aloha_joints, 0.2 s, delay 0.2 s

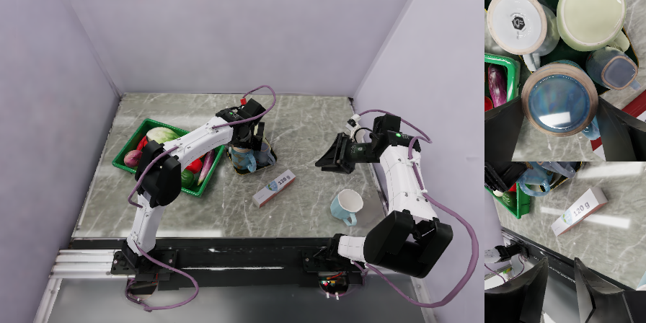R joints -17 76 66 -62 -44 2, 259 -265 211, 42 60 -68, -3 -74 -67, 36. L joints -44 124 110 -48 -17 -28, 395 -15 124, 52 -10 -85, -19 -98 0, 87. Camera -124 9 863, 51 -2 -86, -1 -100 2
[-0.766, 2.171, 1.928, -0.846, -0.298, -0.480, 0.99, -0.300, 1.326, 1.150, -1.081, -0.769, 0.037, 0.40]

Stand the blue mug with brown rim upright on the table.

[-0.772, 2.197, 2.159, -1.029, -0.324, -0.481, 0.52, -0.232, 1.351, 1.102, -0.928, -0.903, 0.213, 0.41]
